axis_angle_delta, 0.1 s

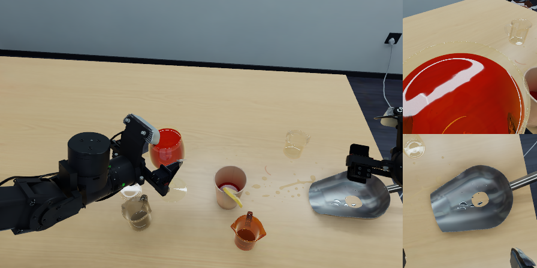R 273 -353 195, 49 -8 -87, -18 -98 -1, 87. L 324 53 149, 73 -58 -36, -62 -79 0, 78. Camera -30 -55 605, 68 6 -74, 9 -100 0

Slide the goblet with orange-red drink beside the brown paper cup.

right position: 0.0 0.0 0.0; gripper: 8.8
left position: -2.7 -1.7 0.0; rotation: -0.09 0.01 -1.00 4.6; gripper: 5.4
